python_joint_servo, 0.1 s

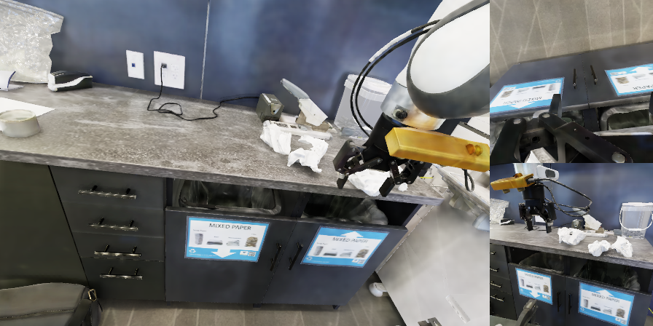R joints -6 -9 5 -155 -5 152 18, 428 -14 135, 8 -5 -100, 27 96 -2, 88. Camera 121 341 391, 81 -25 -53, -18 -97 18
arm.servo_j([-0.100, -0.151, 0.081, -2.698, -0.092, 2.647, 0.322])
arm.gripper.move(0.088)

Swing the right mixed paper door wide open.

arm.servo_j([-0.127, -0.043, 0.064, -2.714, -0.151, 2.780, 0.318])
